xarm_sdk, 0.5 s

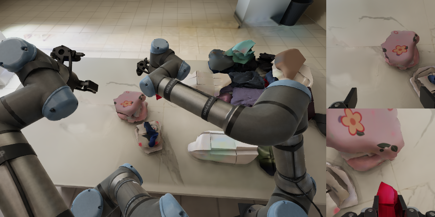R 590 165 220, 12 14 -98, 96 -28 8, 30. L 375 412 428, 49 1 -87, -1 -100 -2, 88. Camera -74 68 905, 62 4 -79, 6 -100 -1
right.set_servo_cartesian([590.1, 165.2, 219.6, 175.3, -9.8, 74.6])
right.set_gripper_position(287)
left.set_servo_cartesian([374.8, 412.0, 427.6, -178.4, -29.4, -1.6])
left.set_gripper_position(850)

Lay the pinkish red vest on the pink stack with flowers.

right.set_servo_cartesian([585.3, 315.5, 188.5, 174.6, -12.7, 71.2])
right.set_gripper_position(3)
